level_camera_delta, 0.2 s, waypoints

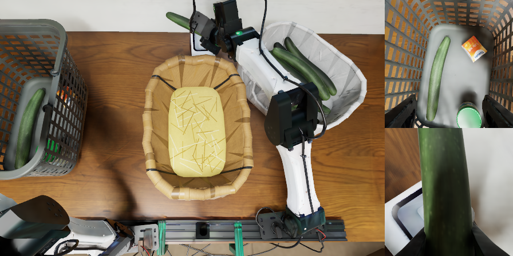R 61 652 579, -30 67 68, 47 -52 71, 30. L -454 447 237, -20 81 55, 98 14 15, 56. Camera 789, 1 94 33, 100 -2 0

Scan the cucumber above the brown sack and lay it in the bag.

R515487512504507499470 L496520492489513506499
